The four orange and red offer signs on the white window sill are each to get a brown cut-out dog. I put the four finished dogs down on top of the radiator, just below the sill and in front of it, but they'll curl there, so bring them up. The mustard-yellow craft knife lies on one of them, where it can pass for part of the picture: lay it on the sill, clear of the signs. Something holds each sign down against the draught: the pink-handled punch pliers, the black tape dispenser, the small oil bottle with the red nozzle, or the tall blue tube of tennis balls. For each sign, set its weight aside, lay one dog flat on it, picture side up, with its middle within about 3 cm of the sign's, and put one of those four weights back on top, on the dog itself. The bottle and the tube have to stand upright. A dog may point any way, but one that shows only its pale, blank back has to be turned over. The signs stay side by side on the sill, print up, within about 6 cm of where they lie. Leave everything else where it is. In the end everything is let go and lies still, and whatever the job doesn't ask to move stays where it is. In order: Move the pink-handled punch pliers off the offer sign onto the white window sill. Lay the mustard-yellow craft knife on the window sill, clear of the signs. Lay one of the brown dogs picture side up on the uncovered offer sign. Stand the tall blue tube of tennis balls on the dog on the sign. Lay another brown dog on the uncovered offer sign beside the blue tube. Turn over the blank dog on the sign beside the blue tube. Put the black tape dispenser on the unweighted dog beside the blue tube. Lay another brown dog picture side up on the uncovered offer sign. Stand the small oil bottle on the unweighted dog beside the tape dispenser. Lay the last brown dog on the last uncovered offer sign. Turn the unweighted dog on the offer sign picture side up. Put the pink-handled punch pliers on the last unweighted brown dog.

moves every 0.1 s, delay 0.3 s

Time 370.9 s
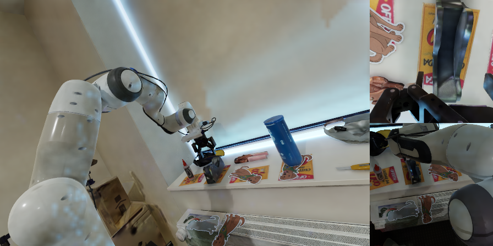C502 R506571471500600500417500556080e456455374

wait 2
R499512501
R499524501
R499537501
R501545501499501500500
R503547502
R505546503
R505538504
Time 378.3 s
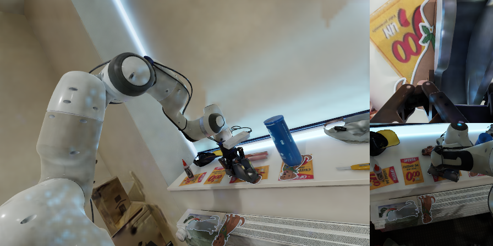C502 R528591433496600498406495467054e471457358

R517499514502498495490
R517498514503499496490
R515499512502499497490
R511500509
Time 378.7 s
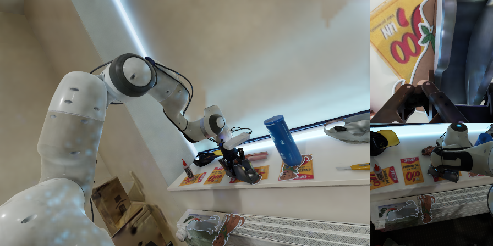C502 R528592433496600498406496466054e471458358

R506501505
R502502502
hold
R499500498
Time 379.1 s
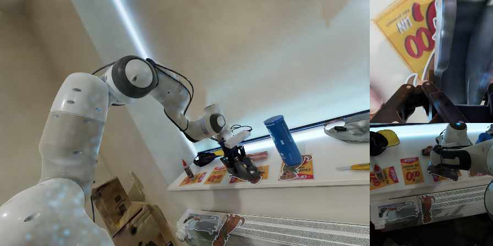C502 R532592436500600499406499466054e472459360

R499499498
R499498498
R499498499
R499498499
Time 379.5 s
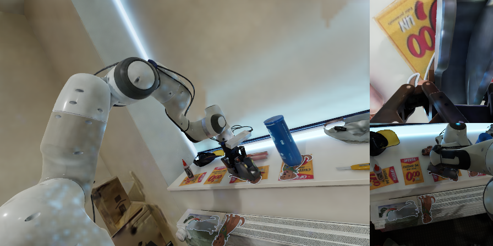C502 R533593436499600499406499465054e472460360

R499498499
R499498499
R499498499
R499498499500500500524
R499498499500500500524
R499498499500500500524
R499499498500500500519
R496503497500500501505
R494508496
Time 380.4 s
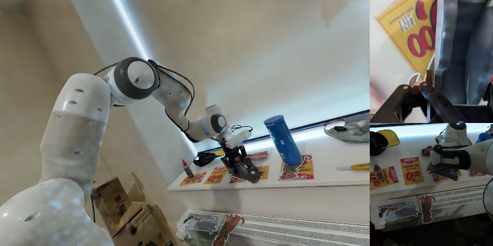C502 R533592437500600500406500465066e472460360

R493509496
R495508497
R498505499
R501503501
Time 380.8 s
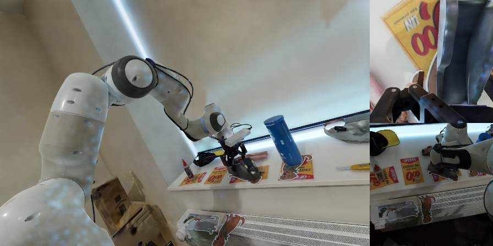C502 R533590437501600500406501465078e471459360

R502502502
R502502503
R501487503
R501472504
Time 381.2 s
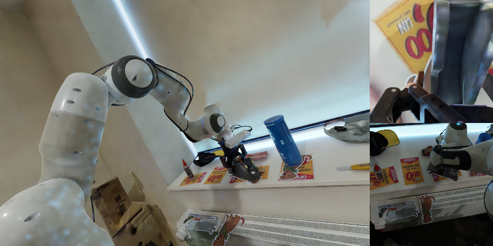C502 R532592435500600499406499465078e471459360

R497447499500502500500
R493425493499504500500
R472448478499513500500
R451480465498521500500
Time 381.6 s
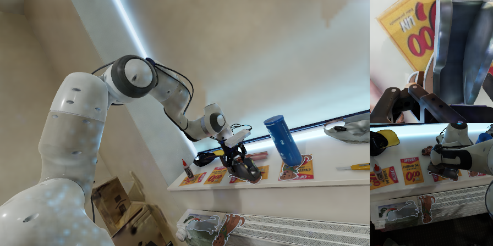C502 R533589436500600501406500465078e471457359

R432519457498528501500
R424544456498532501500
R425553459499534500500
R426556460498534501500
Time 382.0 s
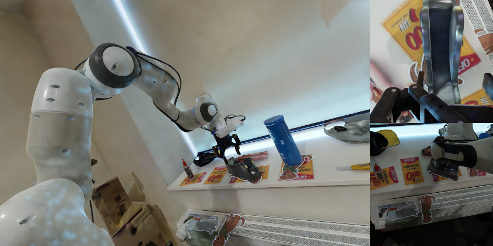C502 R527577434500600501403500476078e463449355

R500500500500500500500
R500500500500500500500
R510490506
R507492503
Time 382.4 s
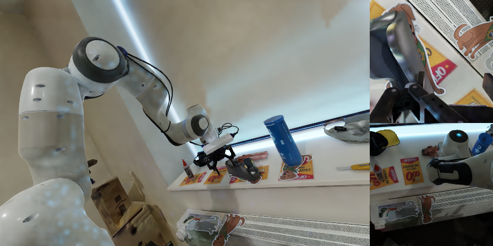C502 R513585428502600503400502498078e458444354

R503495501
R502495500
R502495500
R491492496
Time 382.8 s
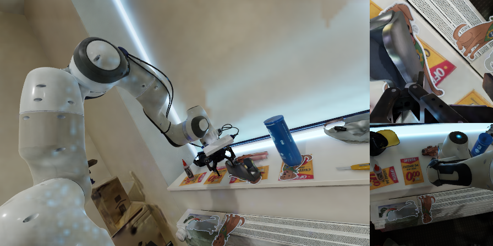C502 R515584429503600505400503496078e458444354

R479489491
R458496482499507500500
R441503472499514501500
R433518465499522500500
R430529462498527500500
R436541463498530500500
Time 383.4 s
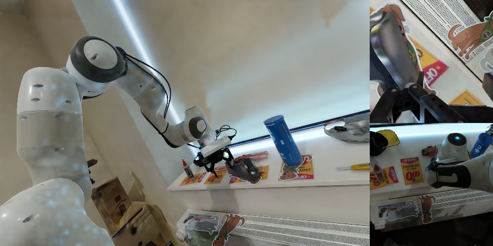C502 R510584428502600504400502498078e456443354

R444550466498530499500
R453558471498530499500
R457566475499530500500
R463572480499528501500
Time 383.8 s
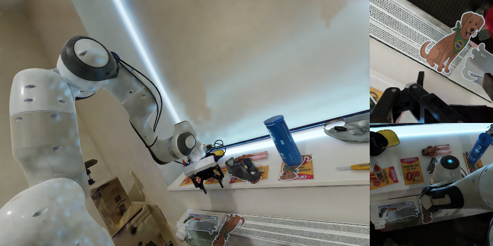C502 R490594418501600502403500523078e451441356

R467575483499525501500
R477568487499519501500
R486559491499514500500
R497539496499509499500
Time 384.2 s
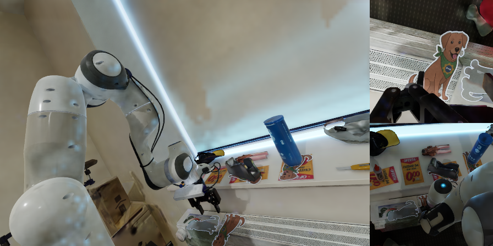C502 R475615410500600501415500553078e452449369

R505521500499506498500
R507508502500504498500
R507500502500503498500
R505498501500503498500
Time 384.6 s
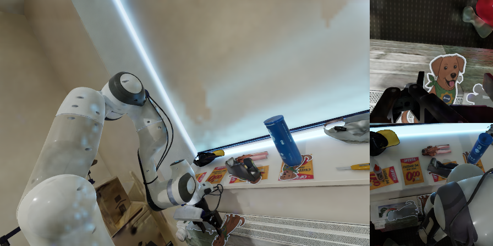C502 R470628407498600500420499560078e455460380

R503498500500503499500
R502498500
hold
hold
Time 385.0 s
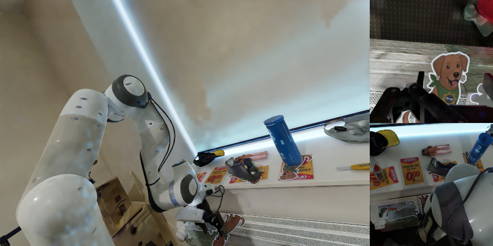C502 R471630408499600500421500561078e456462382

hold
hold
hold
hold
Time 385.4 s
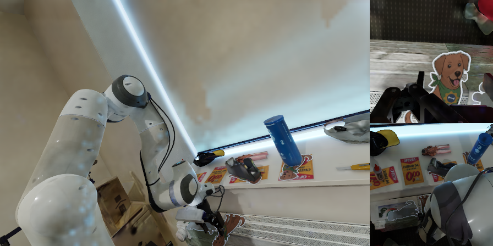C502 R471630408500600500422500562078e455462382

hold
R499511499
R498523499500501499500
R498531500
R498538500
R498536500
R500532501
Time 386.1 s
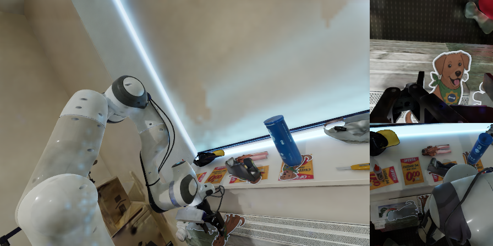C502 R471631408500600500422500563078e455463383

R501527500
R501523500
R501517500
R500514500
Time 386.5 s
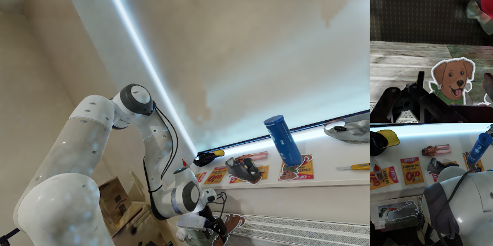C502 R471638408501600500422501563078e456469387

R499511500
R499510500
R499510499
R499510499
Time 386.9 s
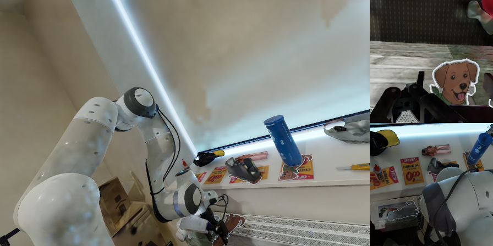C502 R471640408501600500423501563078e457472389

R499509499
R499508500
R499505500
hold
hold
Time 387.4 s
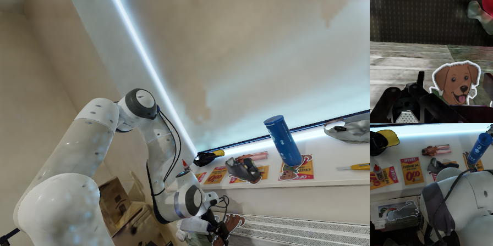C502 R471642407501600500423501563078e457474389

R501497500
R501497500
R500497500
R500497500
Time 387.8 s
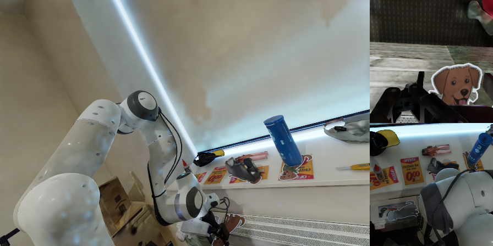C502 R471643408501600500422501563078e457475390

R500497500
R500497500
R500497500
R500497500
R500497500500500500460
R499497499500500500460
R499498499500500500460
R499498498499500500460
R498499498499500501460
R498499498499500501460
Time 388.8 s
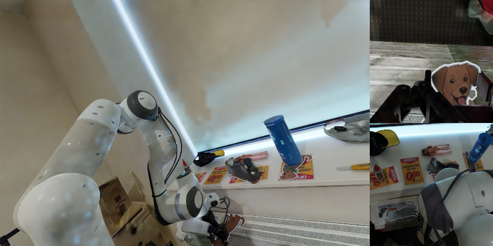C502 R471643408501600500422501563061e457475390

R498499497
R498499498
R499499498
hold
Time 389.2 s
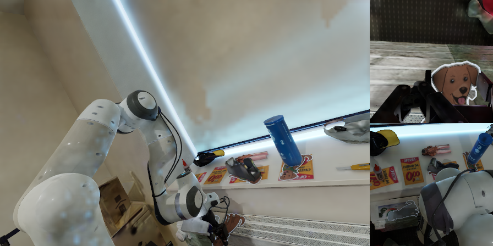C502 R471643408501600500422501563061e457475390

R496487497
R493474495
R486454494
R480437494
